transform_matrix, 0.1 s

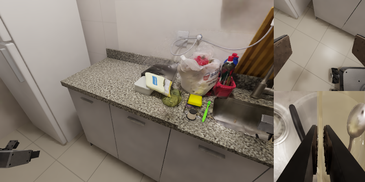R 511 -731 89, 15 -33 -93, -63 -76 17, 6. L 367 459 196, 56 4 -83, 3 -100 -3, 78. Base. Camera 81 -1 716, 82 0 -58, 0 -100 -1
right matrix: 0.760 -0.633 0.149 0.511 -0.564 -0.756 -0.333 -0.731 0.324 0.169 -0.931 0.089; gripper: 0.006
left matrix: 0.827 0.029 0.561 0.367 0.006 -0.999 0.042 0.459 0.562 -0.032 -0.827 0.196; gripper: 0.078
base: 0.000 0.000 0.000

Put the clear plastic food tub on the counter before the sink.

right matrix: 0.761 -0.633 0.142 0.511 -0.570 -0.756 -0.322 -0.731 0.311 0.164 -0.936 0.094; gripper: 0.000
left matrix: 0.827 0.030 0.561 0.366 0.006 -0.999 0.044 0.459 0.562 -0.033 -0.827 0.196
